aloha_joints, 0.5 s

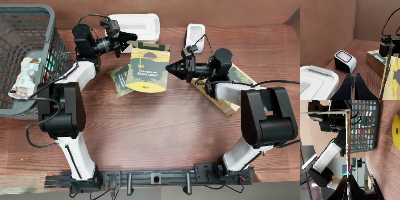R joints 1 109 50 54 -80 85, 382 -69 205, 14 99 0, -2 0 -100, 1. L joints -4 126 85 39 70 0, 513 53 232, 27 -96 0, -96 -27 2, 0. Camera 60 29 792, 33 -3 -94, -8 -100 0
[-0.063, 2.201, 1.477, 0.688, 1.228, 0.003, 0.00, 0.025, 1.901, 0.870, 0.937, -1.389, 1.488, 0.01]

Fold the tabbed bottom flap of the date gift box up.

[0.004, 2.204, 1.450, 0.714, 1.289, 0.011, 0.00, 0.025, 1.902, 0.870, 0.937, -1.389, 1.488, 0.00]
